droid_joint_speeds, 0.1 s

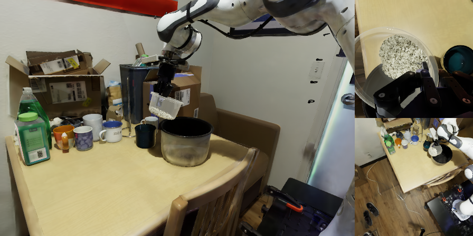R joints -24 39 18 -76 10 105 91, 694 -55 239, -7 37 -93, 96 -23 -16, 7. Camera 112 493 456, 62 -72 -33, -74 -67 6

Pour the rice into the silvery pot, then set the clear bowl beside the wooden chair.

[-0.02, 0.00, 0.02, -0.01, -0.01, 0.01, 0.00, 1.00]
